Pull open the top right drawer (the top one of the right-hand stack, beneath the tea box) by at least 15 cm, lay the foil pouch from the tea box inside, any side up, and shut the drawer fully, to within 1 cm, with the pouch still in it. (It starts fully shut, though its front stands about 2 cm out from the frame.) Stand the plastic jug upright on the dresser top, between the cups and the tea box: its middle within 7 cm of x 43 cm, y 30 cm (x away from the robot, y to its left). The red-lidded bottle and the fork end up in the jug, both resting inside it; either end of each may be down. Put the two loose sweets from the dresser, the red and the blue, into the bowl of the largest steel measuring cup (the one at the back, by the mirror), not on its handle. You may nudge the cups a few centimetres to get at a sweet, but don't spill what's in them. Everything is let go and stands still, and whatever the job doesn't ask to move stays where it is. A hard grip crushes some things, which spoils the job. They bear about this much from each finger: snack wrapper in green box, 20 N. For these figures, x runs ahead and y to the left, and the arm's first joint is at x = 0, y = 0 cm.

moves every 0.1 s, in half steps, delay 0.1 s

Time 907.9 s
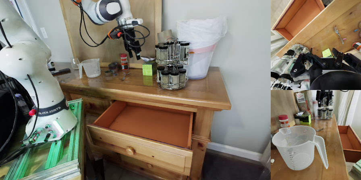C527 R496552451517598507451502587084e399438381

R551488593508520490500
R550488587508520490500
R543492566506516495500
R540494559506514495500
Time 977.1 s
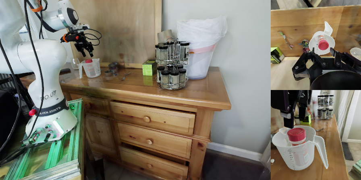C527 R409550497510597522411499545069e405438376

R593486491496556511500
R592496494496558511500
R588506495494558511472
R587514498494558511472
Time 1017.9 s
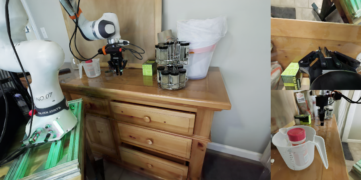C527 R465574460499600497405500531020e412439383

R468388530460480494490
R467396535457478493490
R470402536454476490490
R473404538452476491490
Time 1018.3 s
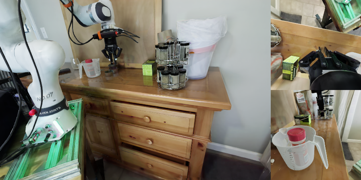C527 R458557463500598481402504518020e410439379

R476406539451476489490
R479408545449474490490
R478410547450472492490
R475410551450470492490
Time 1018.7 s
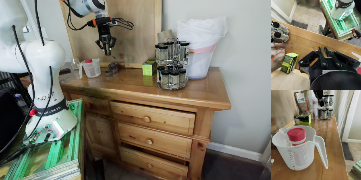C527 R451542465506592462400508504020e408439386

R470414555450470492490
R465416558450470492490
R456422564451470494490
R452428568451470494490
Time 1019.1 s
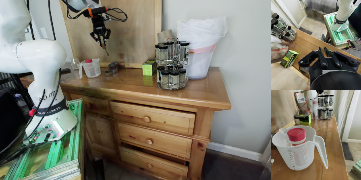C527 R445528469515582445401509487020e405441397

R444436574451470494490
R439440578451472494490
R439450578453474493490
R444458574457476493490
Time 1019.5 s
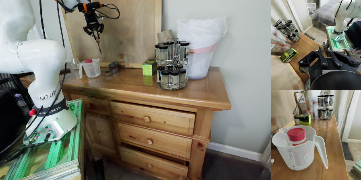C527 R437518475525570433404507472020e402446409

R452468568464480494490
R469482553474488496490
R474494549481494498490
R478500543486496498490
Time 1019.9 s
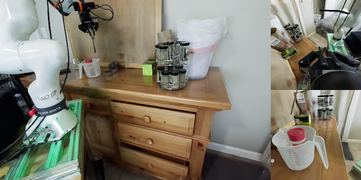C527 R429512481535557425408503460020e396453421

R476504539488496499490
R475506538490496498490
R476506535492496497490
R477508532492498497490
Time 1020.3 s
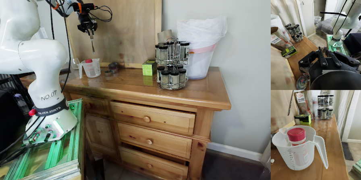C527 R426511485536554424409501458020e395457426

R480508529492498497490
R480508529492498497490
R484508527492498497490
R487508524492498497490
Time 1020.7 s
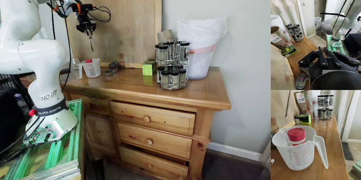C527 R423511487537553423410500457020e393459429

R492508521495498498490
R495508518495498498490
R496508515
R496508515
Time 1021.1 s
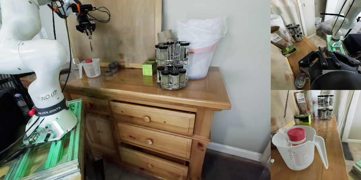C527 R422511488537552423410500457020e393460430

R496510515
R499508512
R501504508
R503500503
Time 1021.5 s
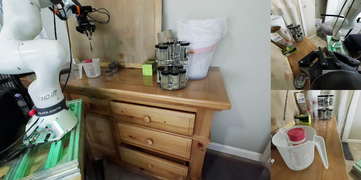C527 R422513490538550422410500456020e392463433

R502496499
R501496497
R498496496
R498498496
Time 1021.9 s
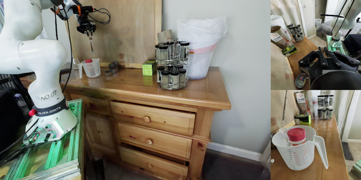C527 R422513490538550422410500456020e393464434

R498500495
R498500495
R500500496
R500500496
R500500496
R500500496
R500500496
R500500496
R500500496
R500502496
hold
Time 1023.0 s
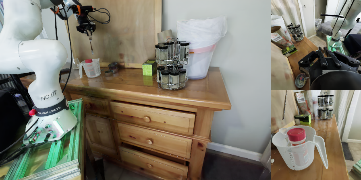C527 R422512490538550422410500456020e393463433

hold
hold
R499502503
R500502504
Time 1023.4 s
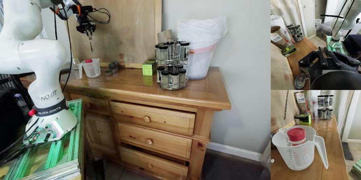C527 R422512489538550422410500456020e393463433

R500502504
hold
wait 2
R500526500
R500550500
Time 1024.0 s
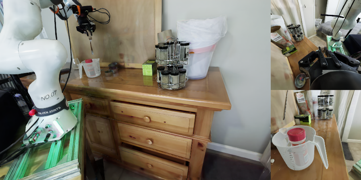C527 R422513490538550422410500456020e393463433

R499576498
R496590495
R496598495
R496600495
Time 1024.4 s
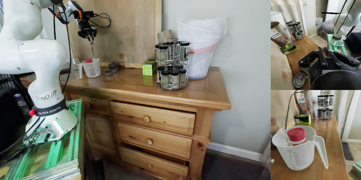C527 R422522490539551423411500455020e393463433

R497602497
R497596499
R497574499
R496562500
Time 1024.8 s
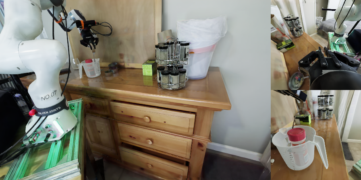C527 R422535490539551423411500454020e392464434

R496552502
R497548503
R497544503
R497540503
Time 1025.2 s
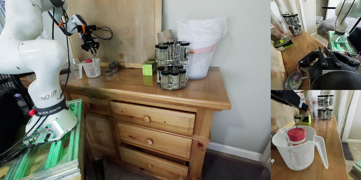C527 R422542489540550423411500454020e392465435

R497532503
R497528503
R497528503
R497528503
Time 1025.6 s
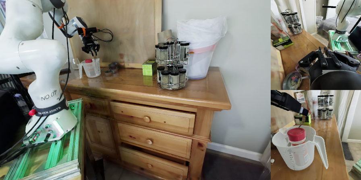C527 R422546489540550423411500454020e392466436

R497530503
R497526503
R497522503
R497516503
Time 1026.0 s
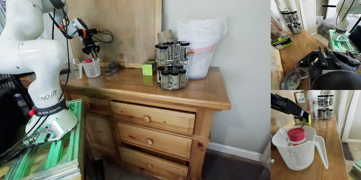C527 R422549489540550423411500454020e392467436

R497514503
R500510504
R500506504
R501502506
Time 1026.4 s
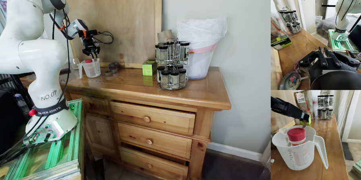C527 R422550489538550422410500456020e392468437

R499500507
R497498508
R497498503
hold
